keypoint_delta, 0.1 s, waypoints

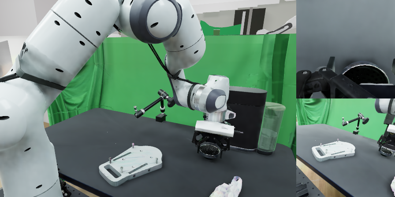R 263 466 722, -2 100 -1, -92 -1 39, 84. Camera 505, 0 28 96, 100 0 0

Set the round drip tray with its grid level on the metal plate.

R499513505499499505509501504
